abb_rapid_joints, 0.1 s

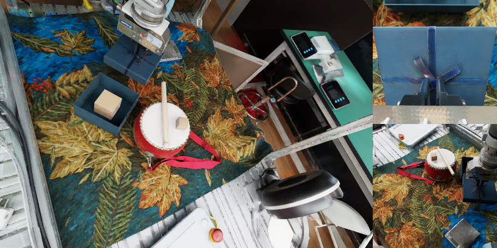R joints -29 -113 121 -98 -91 17, 329 -56 129, 0 0 -100, -71 -71 1, 9. Camera 772 -317 668, -24 50 -83, 38 84 40
MoveAbsJ [-28.7,-113.3,121.4,-98.1,-90.5,16.9], vmax, fine, tool0;
g_MoveTo 9.3;

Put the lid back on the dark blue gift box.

MoveAbsJ [-29.7,-106.0,114.8,-97.3,-90.9,15.8], vmax, fine, tool0;
g_MoveTo 0.0;
